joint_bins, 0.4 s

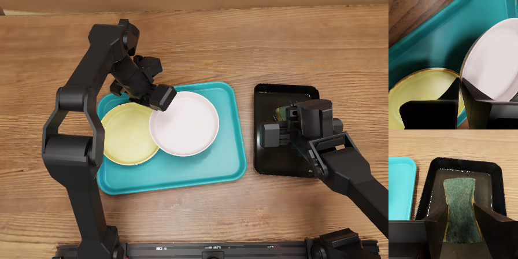R joints 13 73 32 -10 7 8, 313 -200 88, 63 2 -78, 4 -100 0, 37. L joints -6 127 102 -76 20 26, 373 154 82, -21 -33 -92, -46 -80 39, 1. Camera 62 39 786, 33 1 -94, -2 -100 -2

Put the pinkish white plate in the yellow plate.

128 129 129 128 129 129 92 183 129 130 114 115 177 0
